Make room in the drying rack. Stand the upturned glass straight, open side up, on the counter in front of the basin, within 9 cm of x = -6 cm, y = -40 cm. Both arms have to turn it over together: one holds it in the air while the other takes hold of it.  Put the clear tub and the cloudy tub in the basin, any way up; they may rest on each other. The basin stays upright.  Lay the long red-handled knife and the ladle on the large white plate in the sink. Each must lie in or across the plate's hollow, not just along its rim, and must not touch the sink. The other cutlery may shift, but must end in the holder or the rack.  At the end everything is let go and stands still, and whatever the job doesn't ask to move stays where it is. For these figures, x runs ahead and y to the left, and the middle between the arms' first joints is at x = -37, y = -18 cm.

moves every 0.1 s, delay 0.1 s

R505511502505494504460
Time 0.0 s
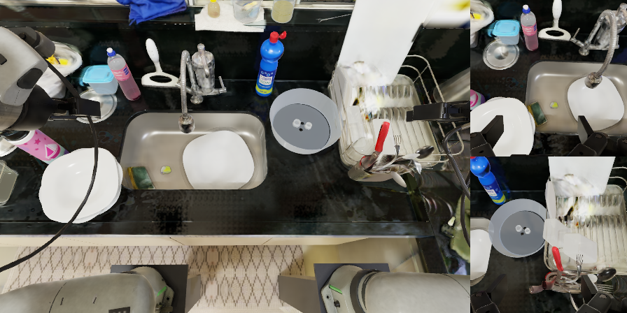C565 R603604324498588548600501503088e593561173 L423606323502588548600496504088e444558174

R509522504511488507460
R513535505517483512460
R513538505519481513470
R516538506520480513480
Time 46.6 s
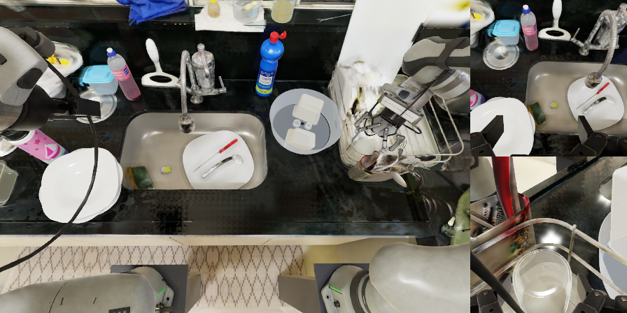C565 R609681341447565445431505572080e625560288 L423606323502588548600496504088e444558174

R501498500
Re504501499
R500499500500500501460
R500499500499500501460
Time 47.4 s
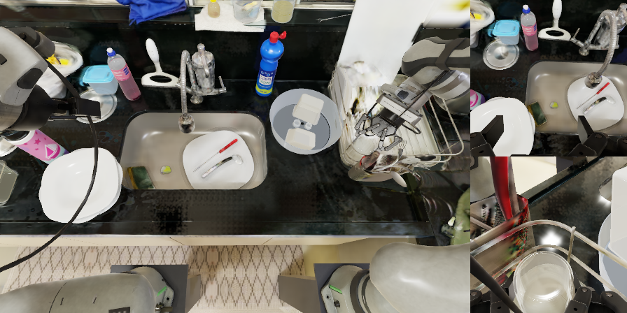C565 R609680341447565445431505573063e626560287 L423606323502588548600496504088e444558174

R500500500500500500460
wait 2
R504494508
R507487517
R509479524 L512499500501503500500
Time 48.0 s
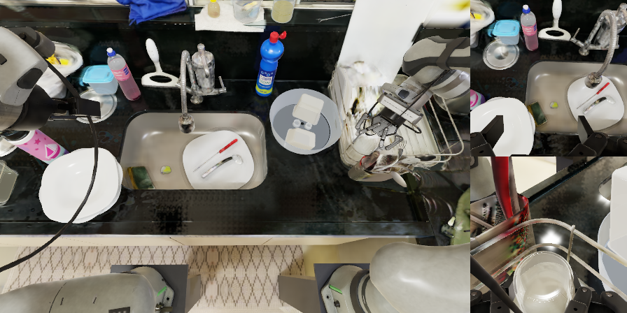C565 R611679344447566446432505573063e626561288 L423606323502588548600496504088e443559173

R509477525 L523498500502505499500
R505471522495502499490e507513507 L543496500504509498500
R502463519491505498490e506513508 L553496500505511498500
R498449516486507497490 L562496500506512498500
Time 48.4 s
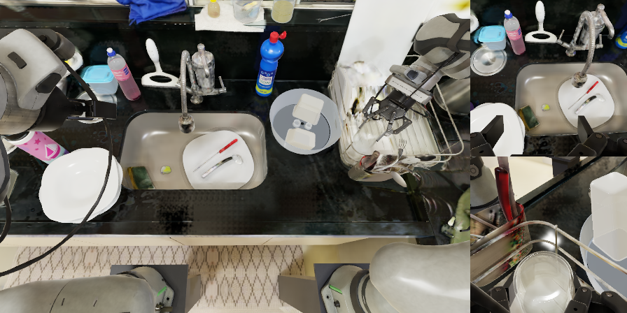C565 R613667353446563444434511575063e627566291 L438605323509585551600495492088e438561171

R495442514482509496490 L562496500506512497500
R487444510475512494490 L562495501506513497500
R484453506471515492490 L563495501506513497500
R482467500469517492490 L563496501506513498500
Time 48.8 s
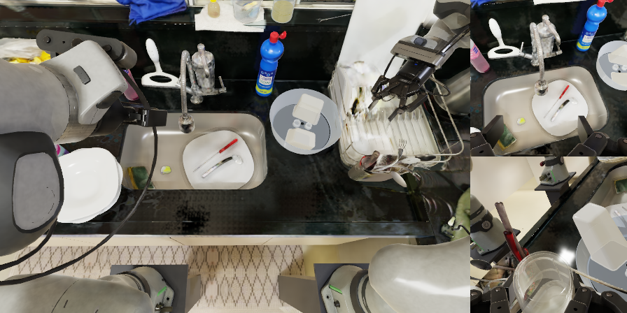C565 R609646356441548435451543576063e627571296 L464602323522580556596493472088e428563170

R482475496470517492490 L562496501506512498500
R480480492470517493490 L562495501506512497500
R479483491469517492490 L563495501505513497500
R478485491469517492490 L563495502505513497500
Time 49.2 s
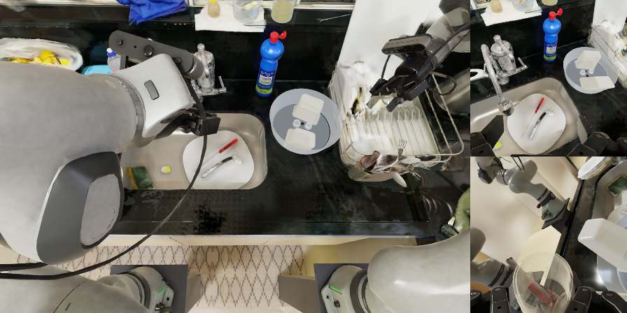C565 R602638354429526434476579557063e627575298 L489600323535574557589493454088e421557177

R478484490470517492490 L563494502506513498500
R478483490470517492490 L563494502506513498500
R477484491470517492490 L563495501505513497500
R477485491469517492490 L563494502505513497500
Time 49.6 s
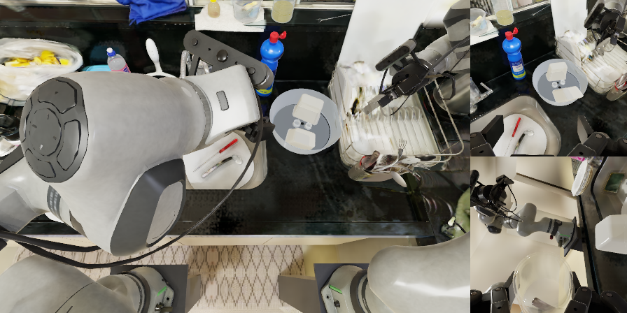C565 R594632349417509445497598519063e626568294 L516598323548568555578495438088e419547192

R477485491469518491490 L563495501506514497500
R478484491470518491490 L563495501506513498500
R477484491470518491490 L562496503505513498500
R477486491470517492490 L553502507503509498500
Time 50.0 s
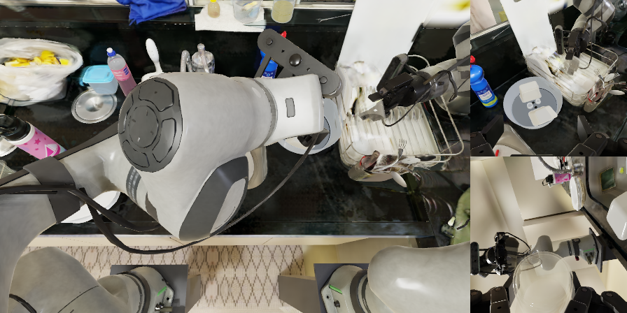C565 R586627346406500466510596473063e621556284 L541596323560563550564500423088e424537210

R477487491470517492490 L545509510502506498500
R478485491470517491490 L535518513502503499500
R478485492470518491490 L534520513
R481487493475515492490 L525518513
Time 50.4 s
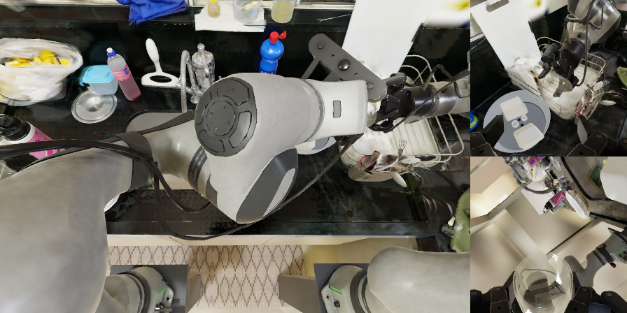C565 R578622342401503489510572431063e613544271 L558603327564561548560500420088e435532225

R484490494480512494490 L520513510
R492494499490506498490 L510505504
R497496501 L504501501
R500499502
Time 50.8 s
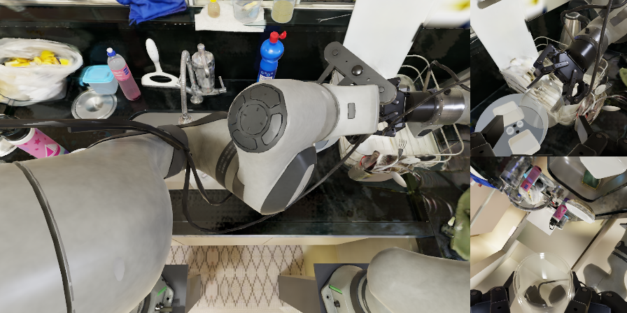C565 R574620340400508499505558419063e606537261 L563606330564560548560500420088e442532232

R500498502
R500496501
R500496501
R500498501
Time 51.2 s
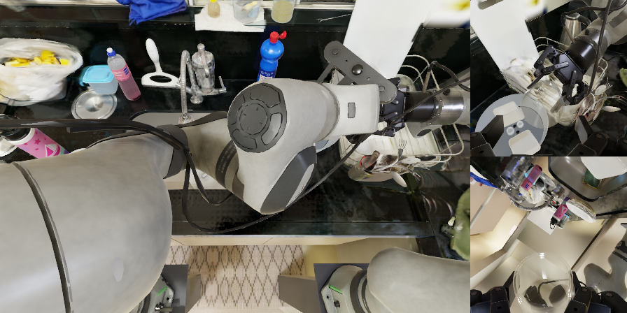C565 R574620340400507499505559419063e606537261 L563606330564560548560500420088e442532232

hold
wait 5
L505505505
L511510510500502500500
L517514514
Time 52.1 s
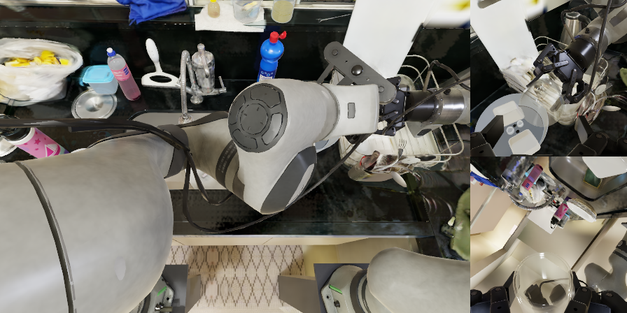C565 R574619340400507499505558419063e606537261 L564608331564561547559500419088e444532234

L519515515
L517512512
L515511511
L513510510
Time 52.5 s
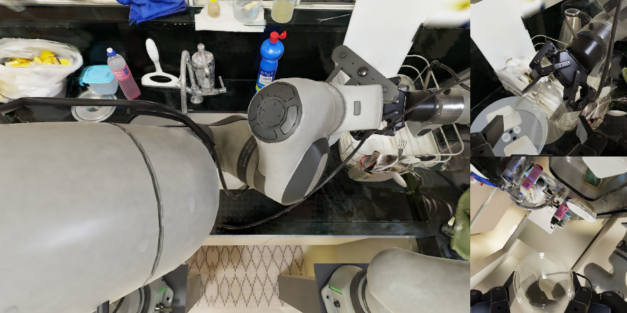C565 R574619340400507499505558419063e606537261 L571614336564561546559500419088e451533242

L512510509
L507505506
L503501503
hold
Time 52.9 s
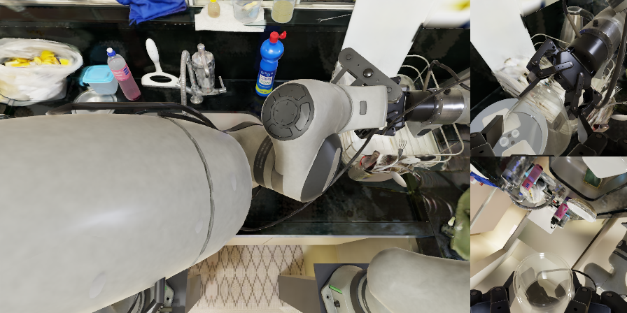C565 R574619340400507499505558419063e606537261 L573616338564561547559500419088e456534244

hold
L501500500500500500460
L501500501500500500460
L500501501500500500460
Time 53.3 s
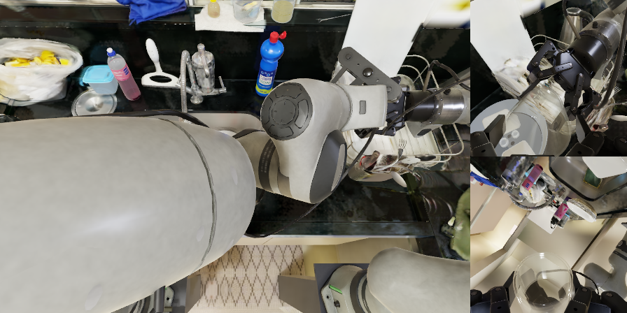C565 R574619340400507499505558419063e606537261 L573616338564561547559500419075e456534244

L500500500500500500460
L501500499500500500460
L501500499500500500460
L501500499500500500460
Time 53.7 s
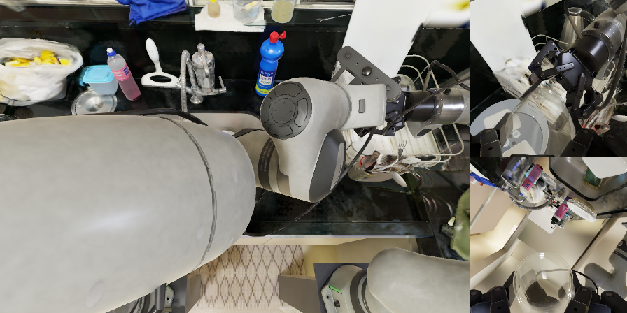C565 R574619340400507499505558419063e606537261 L573616338564561547559500419070e456534244

hold
hold
hold
hold
R499500500500500500525
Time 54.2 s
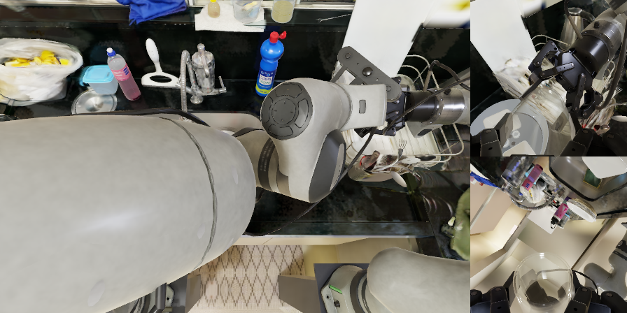C565 R574619340400507499505558419063e606537261 L573616338564561547559500419070e456534244

R499499500500500500525
R499499500500500500525
R500500500500500499518 L499499501
R513501500500500499509 L498497503
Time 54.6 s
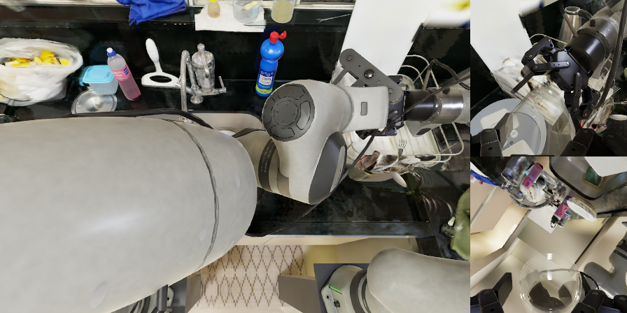C565 R573619341400506499505559419088e607537262 L574616337564561547559500419070e456534244

R524500499 L499498502
R540497500 L492492495
R546496501 L484488489
R549490505 L485492486496499503490
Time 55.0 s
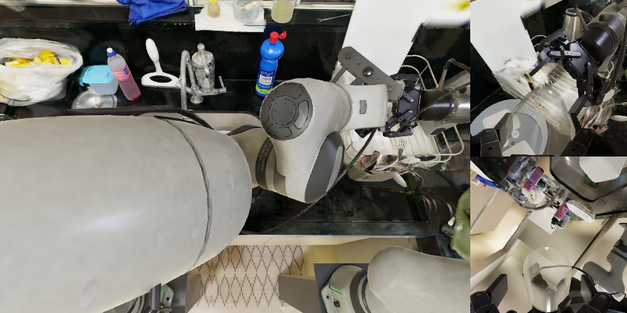C565 R587618341400507500505559419088e610539263 L571613336565560547559500419070e454534242

R529492503 L489507488492496507490
R509497501 L495513495494495507490
R515495502 L490520490490491510490
R534485508 L488529481484488514490
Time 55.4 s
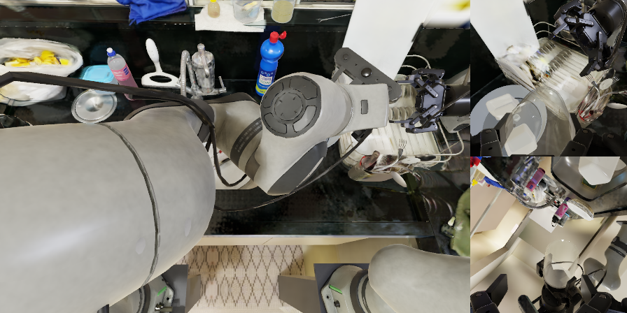C565 R595615342400507499505559419088e615541266 L567618332556570544565496424070e451533238

R550475510 L487535478480487518490
R535482507 L491534482480486518490
R520491506 L491538482479486518490
R508498502 L492541482479486517490
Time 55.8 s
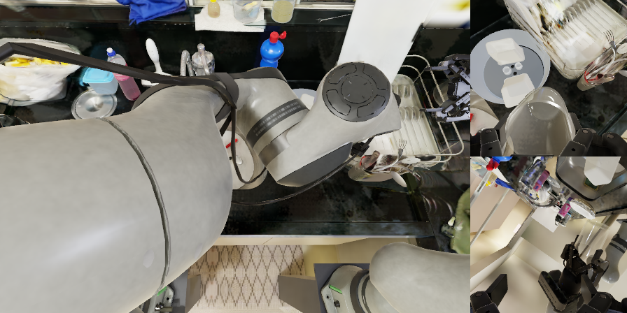C565 R610607346400507499505559419088e620544267 L561634322526593527580495440070e454534242

R505499500 L492542482480487517490
R501501498 L495549484483489515490
L500552486486491512490
L504554491491494507490
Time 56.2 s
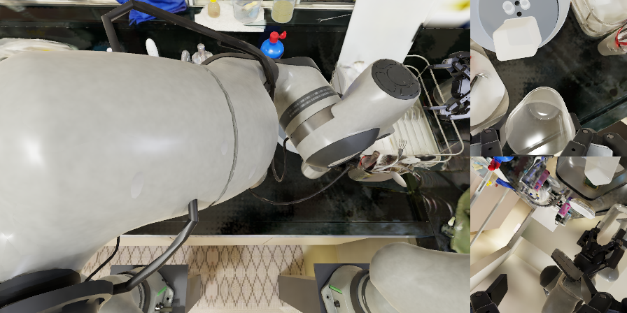C565 R611607346400507499505559419088e621544268 L559654314503600504589499455070e462539257

L506554496495497504490
L509550499
L509549499
L507537500
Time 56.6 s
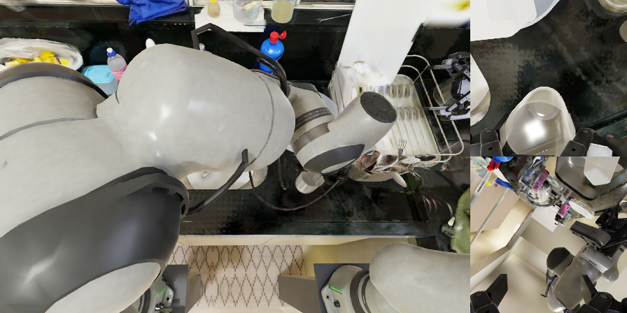C565 R611607346400507499505559419088e621544268 L561676312499600499590500457070e469547270

L504527501
L502517502
L501516501
L501510501
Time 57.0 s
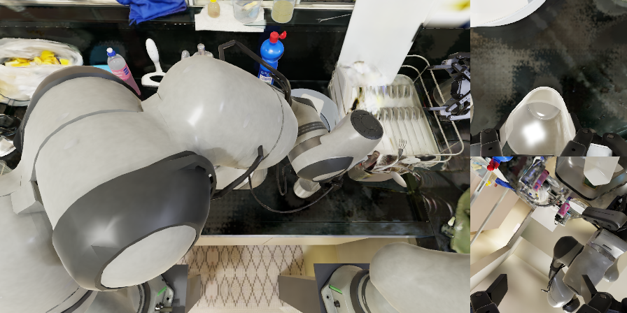C565 R611607346400507499505559419088e621544268 L562686312499600500590501457070e473551274

L501503501
hold
hold
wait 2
L500500500500500500518
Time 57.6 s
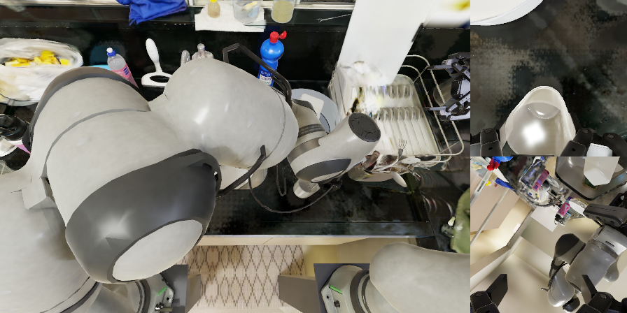C565 R611607346400507499505559419088e621544268 L562686312499600500590501457070e474552275

L500500500500500500518
L500500500500500500518
L500500500500500500511
L499489500
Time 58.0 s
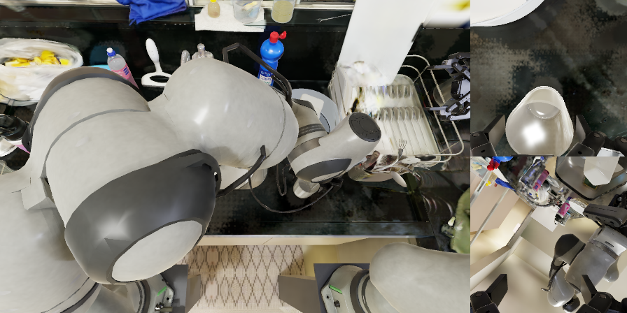C565 R611607346400507499505559419088e621544268 L562686313499600500590501457088e473551274

L500478500
L498461499
L496454498
L486452498
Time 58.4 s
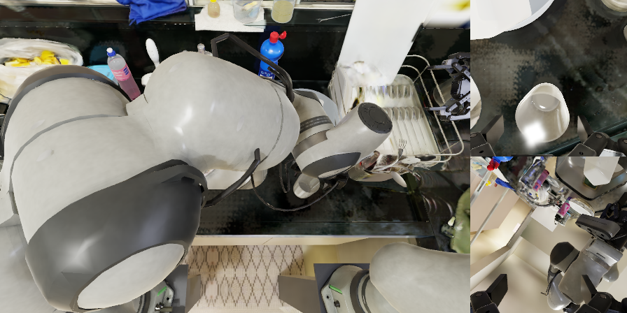C565 R611607346400507498505559419088e621544268 L562673313499600501591501458088e469546268

L477453498
L470458497
L469460497
L476472497
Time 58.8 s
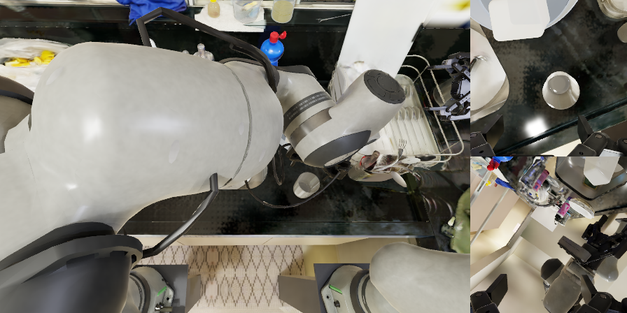C565 R611607346400507498505559419088e621544268 L551654313499600501591501458088e461538257

L484481498
L494494498
L498499499
hold
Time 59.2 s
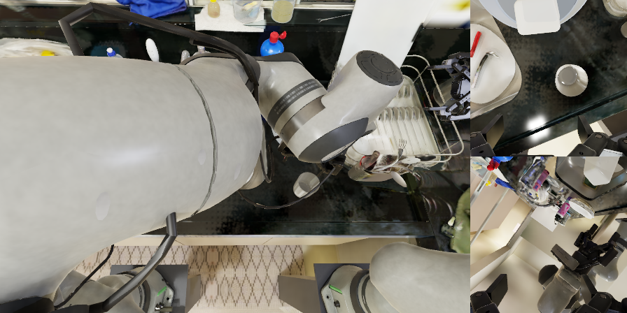C565 R611607346400507498505559419088e621544268 L547649313499600500591501458088e457536250

hold
hold
hold
hold
hold
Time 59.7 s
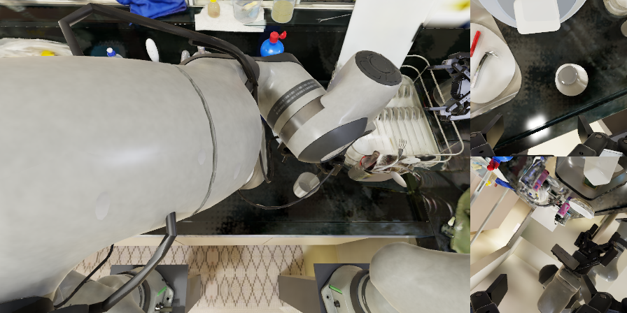C565 R611607346400507498505559419088e621544268 L547649312499600500590501457088e457536250

hold
hold
hold
hold
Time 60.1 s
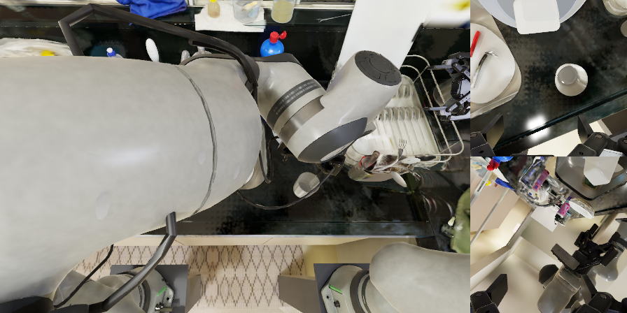C565 R611607346400507498505559419088e621544268 L547649312499600500590501457088e457536250

hold
hold
hold
hold
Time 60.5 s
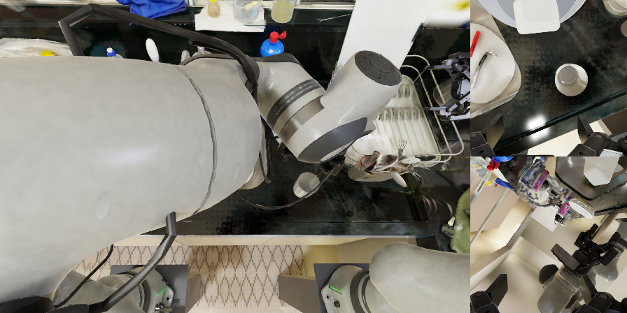C565 R611607346400507498505559419088e621544268 L547649312499600500590501457088e457536250

done
